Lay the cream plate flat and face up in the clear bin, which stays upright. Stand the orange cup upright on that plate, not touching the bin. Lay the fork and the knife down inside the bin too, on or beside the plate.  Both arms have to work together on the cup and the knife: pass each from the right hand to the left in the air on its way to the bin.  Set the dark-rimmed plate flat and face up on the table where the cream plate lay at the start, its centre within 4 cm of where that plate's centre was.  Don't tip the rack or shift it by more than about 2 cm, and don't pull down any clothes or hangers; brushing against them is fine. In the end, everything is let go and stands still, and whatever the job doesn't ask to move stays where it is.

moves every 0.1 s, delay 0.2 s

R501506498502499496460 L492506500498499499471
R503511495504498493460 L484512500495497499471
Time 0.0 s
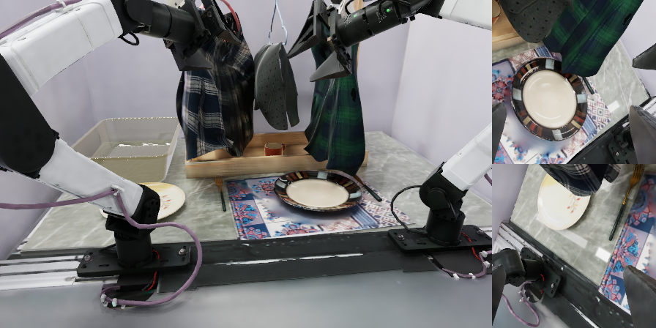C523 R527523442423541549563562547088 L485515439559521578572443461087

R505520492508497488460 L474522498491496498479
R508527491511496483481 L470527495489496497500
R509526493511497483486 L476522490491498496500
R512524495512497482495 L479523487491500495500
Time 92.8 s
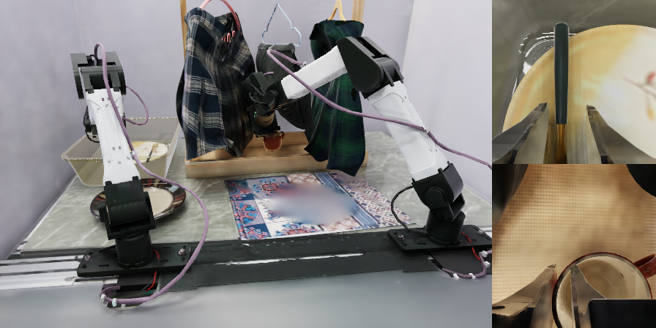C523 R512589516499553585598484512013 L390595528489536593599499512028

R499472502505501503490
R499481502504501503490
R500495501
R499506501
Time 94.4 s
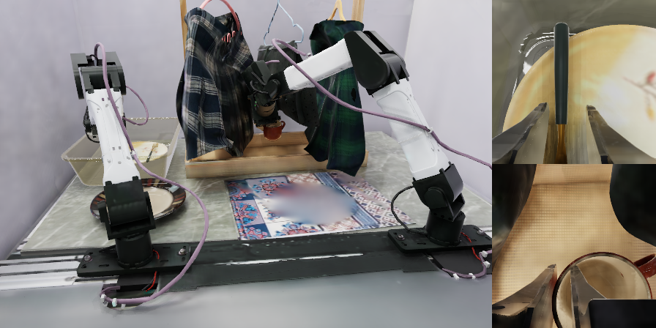C523 R512580516499549587599487509013 L390595528489536593599499512028

R500496500
R499496500
R499496500
R499497500
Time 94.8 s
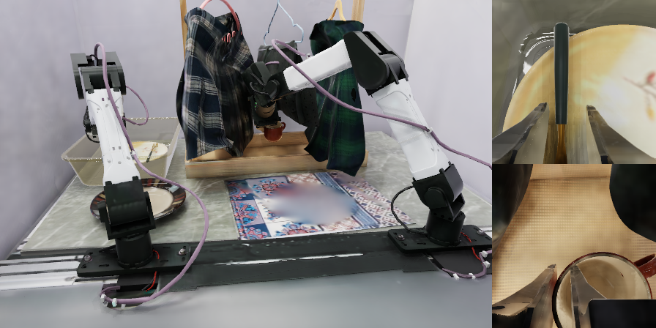C523 R512581516500550587599486509013 L390595528489536593599499512028

hold
R500498500
R498497495 L503491497
R496496490 L505483494499501500500
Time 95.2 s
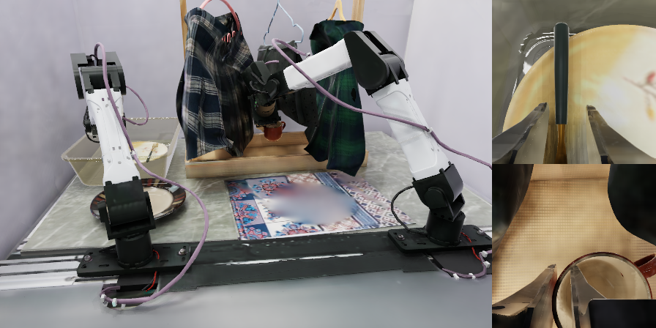C523 R512580516500550587599486509013 L390595528489536593599499512028

R494496482 L510471487498504501500
R494495476 L515459480496506502500
R498494475 L518450478497508504500
R502490474 L521451470496511505500
R505485476503503500490 L524463464494512504500
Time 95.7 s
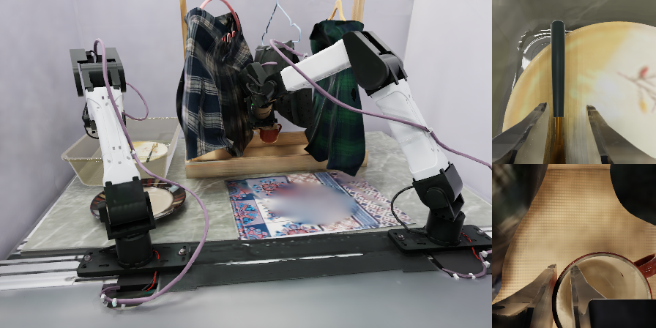C523 R508582511497551586598487511013 L391590526491538592599500510028

R507482476504504500490 L527478458490513503500
R507484473504504500490 L527485454489514502500
R507486472503504500490 L526485451490514503500
R508488470503504499490 L526485449490514502500
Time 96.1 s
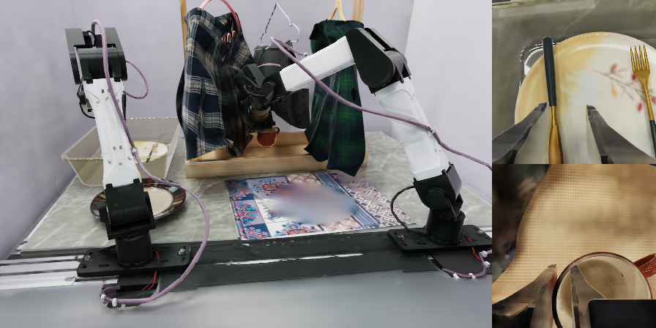C523 R506581504496551586598487513013 L396575519497538592600505501028

R509488469503502499490 L527485448491514502500
R510489468503501498490 L528486449491514502500
R510488468503500499490 L529489448491514502500
R509488467503497499490 L530492447491514502500
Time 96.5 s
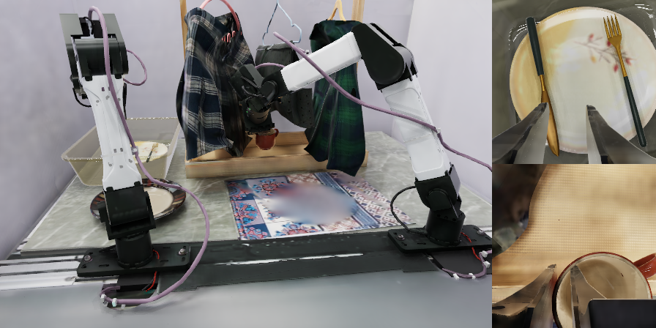C523 R505580495494551586598488514013 L402568508505543590599508490028

R510489465503495499490 L530494446491514501500
R509490464503493499490 L530495445491514501500
R505491465503490501490 L530497445491514500500
R501493465502488501490 L531498444491514500500
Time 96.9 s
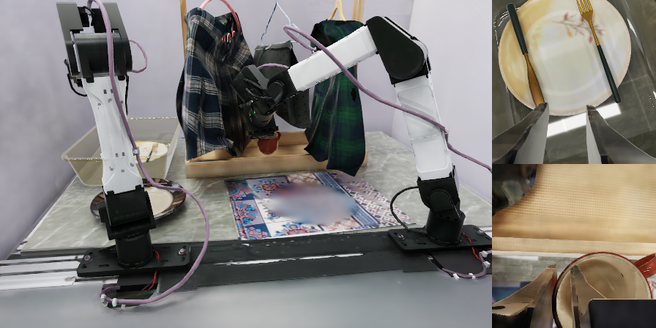C523 R506579483490552585597486520013 L408561496513547587597512479028

R499497465501486501490 L532500444491514500500
R496501466500483501490 L533501444491514500500
R495505466500482500490 L533502444492514500500
R495507467499481500490 L533503444492514499500
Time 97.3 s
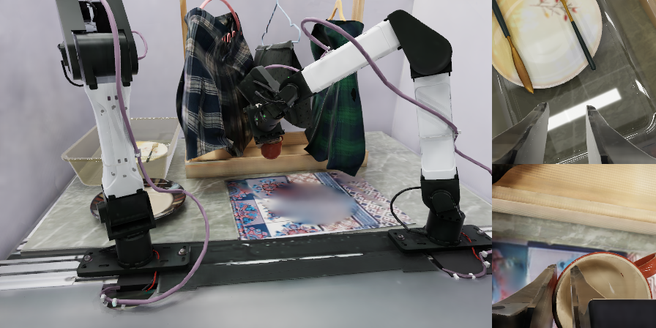C523 R507579472480552583594487531013 L414555484519551584594515469028

R495505470499480500490 L533504443491514499500
R496502473499480500490 L535505444491514498500
R498499476499480500490 L536506444491514498500
R499496478500479500490 L537507444492514498500
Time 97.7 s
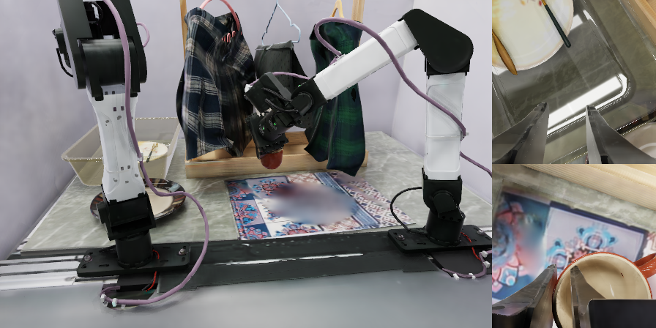C523 R506582462467555577587487547013 L420550471525554580590518460028

R500495479500479500490 L538508444492514497500
R501495479501478499490 L538508445491514497500
R502494480501478499490 L539509446491515496500
R503494480501478499490 L540509446491515496500
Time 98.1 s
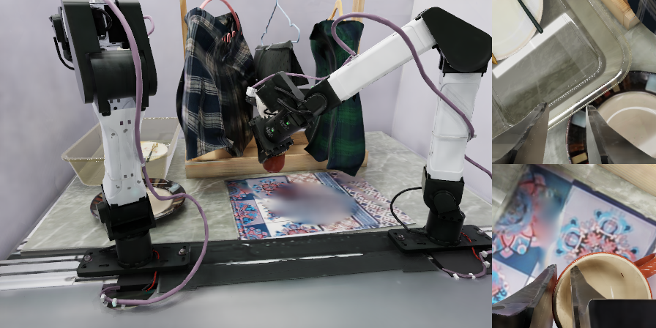C523 R507582455455558568578488562013 L428547458531556577585520451028

R503494481501478499490 L541507447492515496500
R504495481501478499490 L542506447493515496500
R505496480501477499490 L544505448493516496500
R507498481501478498490 L545506449493517496500
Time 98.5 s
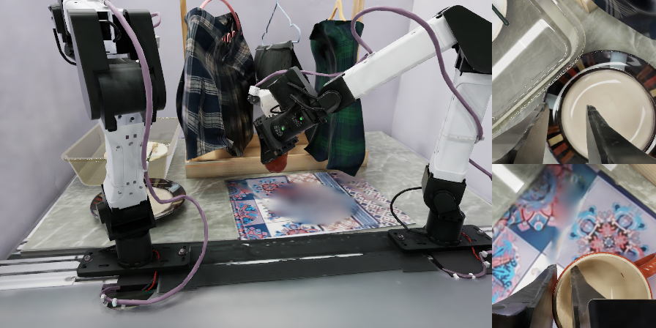C523 R507580449443559558564488576013 L436546446538560571578521441028

R509498482501478498490 L547507450493519495500
R510499481501477497490 L548507451493521495500
R511502480501478497490 L546506454493520494500
R513503477501475497490 L548508456493523494500
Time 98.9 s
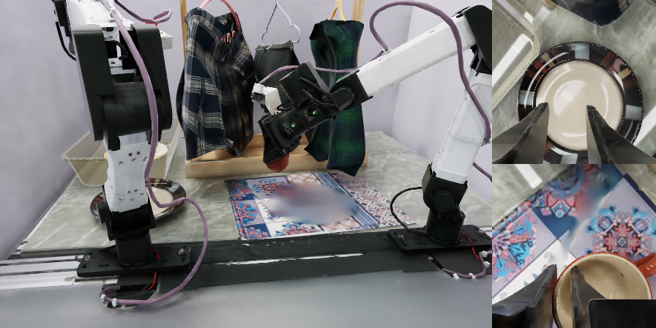C523 R508577444433559546549488587013 L446545435545562565570522432028

R514503473501472496490 L549509458493525493500
R516503470500470496490 L550511465493527493500
R516502468500468497490 L548515471492527492500
R517504466500467497490 L546519480491527492500
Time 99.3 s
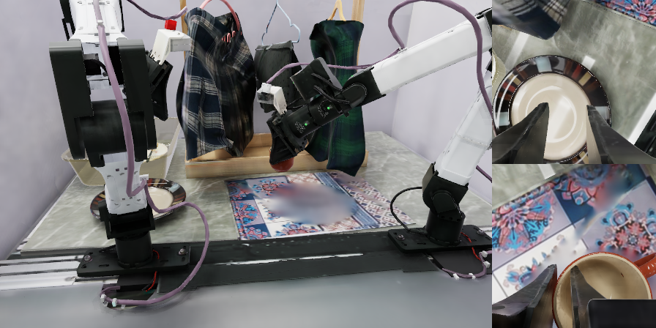C523 R512576439426560532530487595013 L458545425557562554553522418028

R518506464500466497490 L544520488491525493500
R519507462500466497490 L545521496492524493500
R519508461500466498490 L547522500492524493500
R520509461500466498490 L547523503492522494500
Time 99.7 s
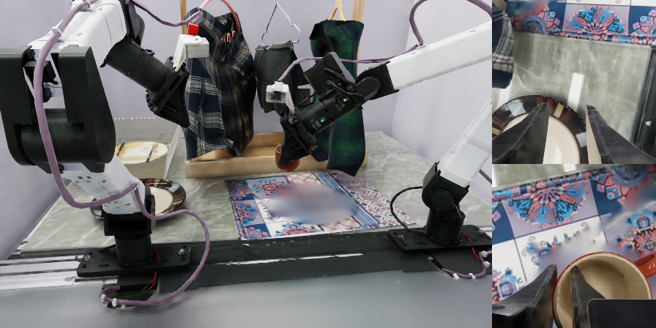C523 R516574431421561511503486599012 L471547420572561533527520406028

R520509462499467499490 L547522504493522494500
R516509469499473499490 L536518502494516495500
R516509469499474500490 L536519500495516494500
R517508468498474500490 L538520498495517494500
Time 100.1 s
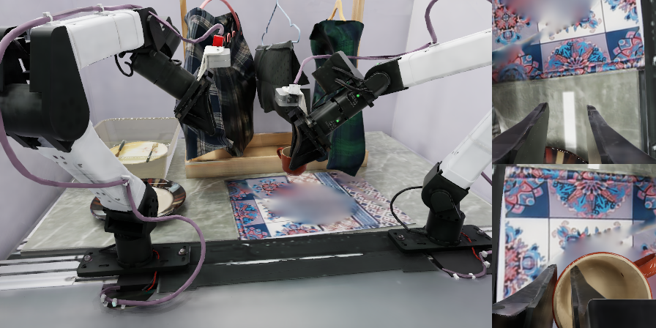C523 R520573423422562490476485596012 L484553423579560512504515401028

R516507471498477501490 L535518495494517494500
R515506474498480501490 L537523495493519495500
R512505477498482501490 L535524495493519494500
R510505480497485501490 L533521491494519494500
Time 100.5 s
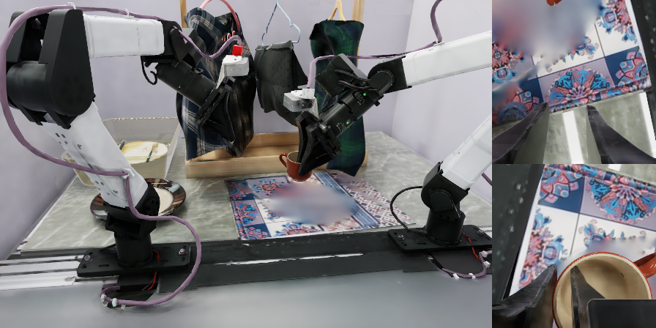C523 R524574416426562476458484589012 L494557427581558500490514401028

R508505484497489501490 L529520490494518493500
R506503488497492502490 L525515489495516493500
R504502491497494502490 L522513487496515493500
R503502492497495502490 L519511487495514493500
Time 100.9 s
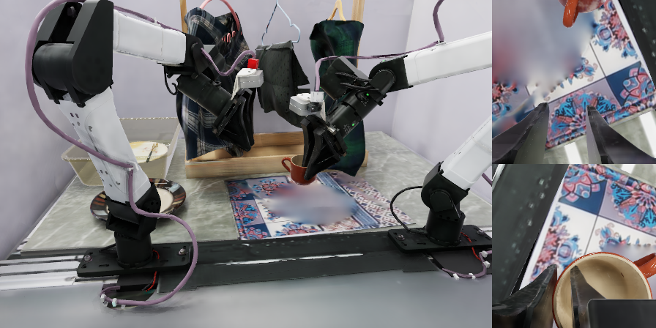C523 R526575413429563469449485585012 L503564429582556486476511403028

R503503492497496501490 L516508487496513494500
R503502493497496501490 L511504487496510495500
R503503493497497501490 L510502486496509495500
R503503495498497501490 L510499487496508494500
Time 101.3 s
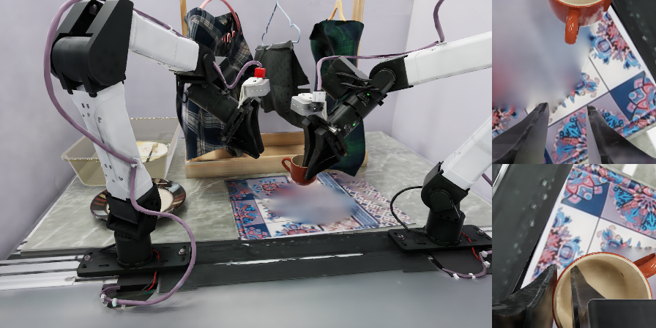C523 R526574412429562467447484584012 L507568429582553477467510406028

R502503496 L511501487495509494500
R501502498 L512503487494509495500
L511502486494509495500
L509499486495507496500
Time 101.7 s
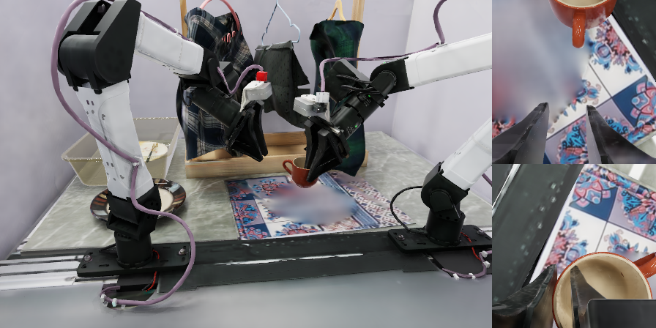C523 R527575411429561464445485582012 L509570429582551473463511408028

L506497486495506496500
L504496487496505496500
L504496487495504497500
L503497487495504497500
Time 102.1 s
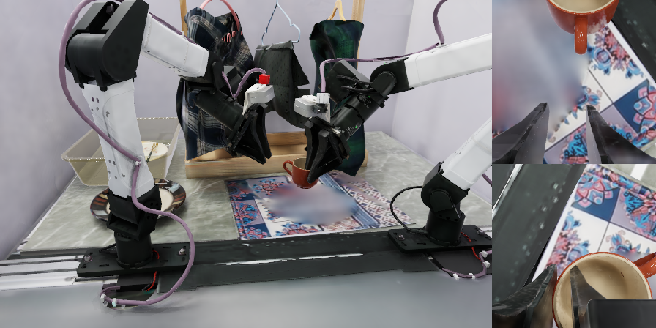C523 R527575411430561463445486582012 L511571429581550470460511409028

L503497487495504498500
L502498488495503498500
L500500490495502499500
L499500493496501500500
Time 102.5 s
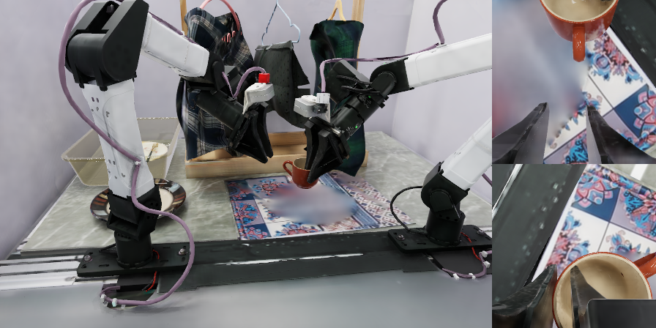C523 R527575411430561463445486582012 L512570428582548468458512410028

L498502495
L498503497
L498503499
L499502500
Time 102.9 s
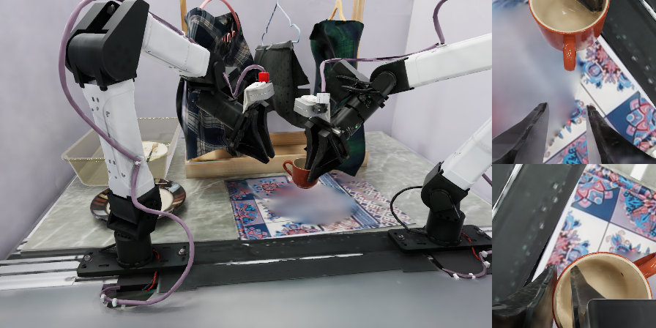C523 R527575411430561463445486582012 L512569426582546466457509410028

L499502500
hold
hold
L504504499
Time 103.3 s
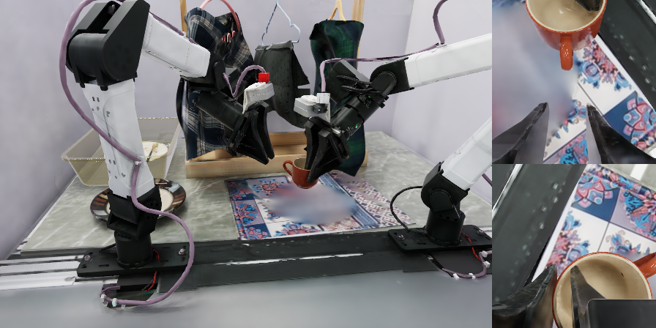C523 R527575411430561463445486582012 L512570426582546465457508410028

L508508497
L514513494
L517516494
L517516496
L513511502502496501500
L511510504502496501500
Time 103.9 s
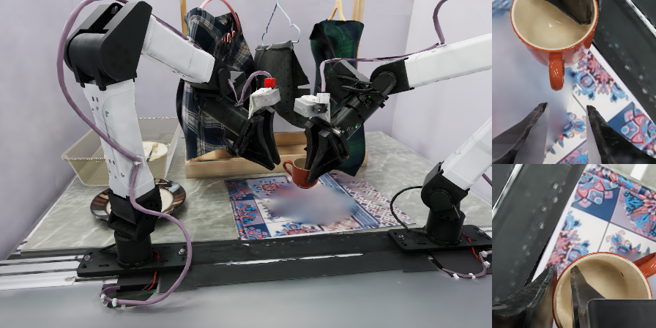C523 R527575411430561463445486582012 L516572422581545462454508411028

L509510504502495502500
L509510503502496502500
L508510503502496502500
L507509504502496502500
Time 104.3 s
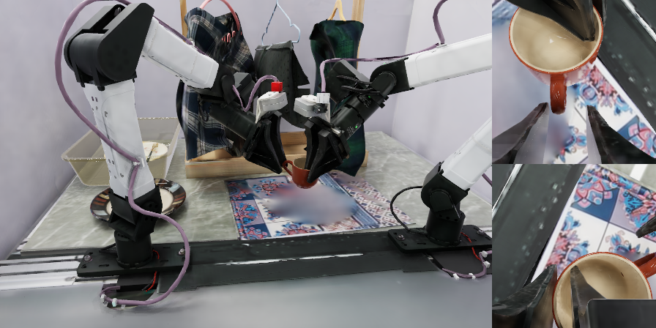C523 R527575411429561463445486582012 L519574421582544462455508411028

L507509504502496502500
L507509503502496502500
L505508503501496502500
L503508504501496502500
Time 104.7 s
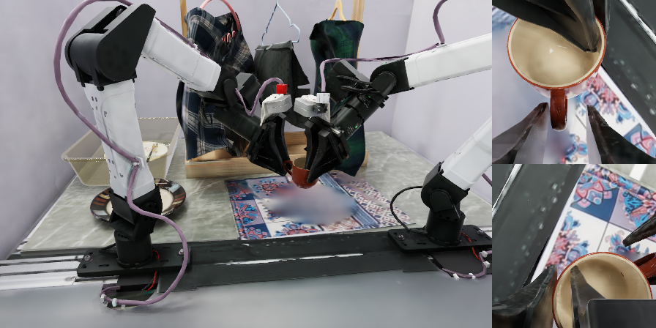C523 R527575411429561463445486582012 L522575420582544463455509411028

L501506506502496502472
L500507506502497502472
L499507505502497503483
L498507504501497503493
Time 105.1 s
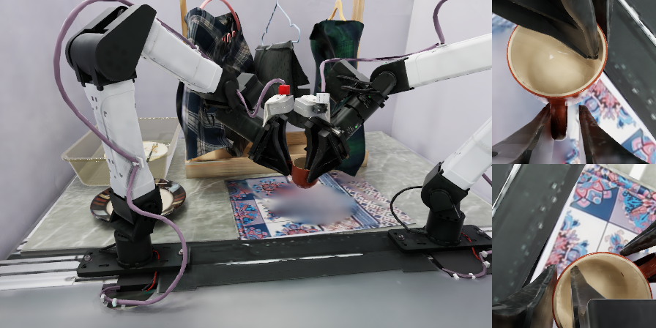C523 R527575411429561463445485582012 L523575420582544463456509411012

L498507503501498503493
L498507502501498502494
L498506502
R499498499 L498506501
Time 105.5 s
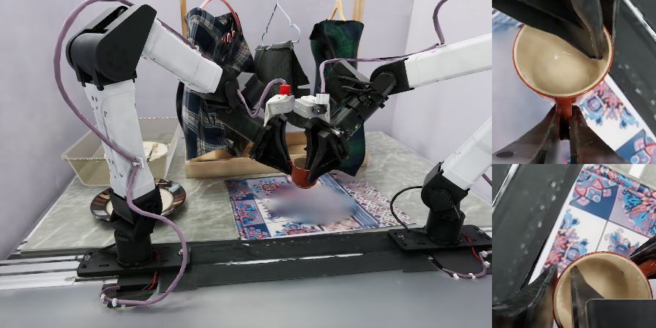C523 R527576411430561464445485582012 L523575421582544465457509410007

R499497499 L497505501
R499497499 L497504501
R499497499 L497504501
R499497499 L497504500
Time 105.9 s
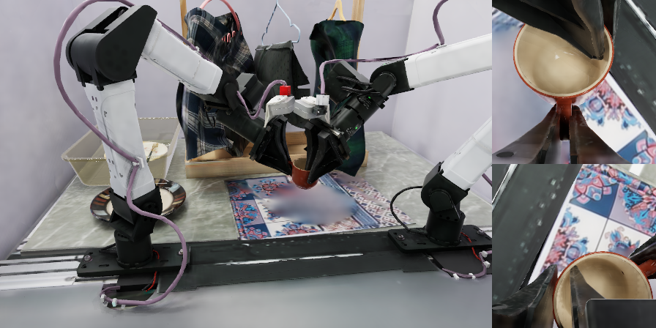C523 R528576411430562464445485582012 L523575421583544465457509410007

R499497499 L497504500
R499497499 L497504500
R499497499499500501517 L497504500
R499497499499500501517 L497504500
R499497499499500501516 L497503500
L502494499
L506488500500502495494
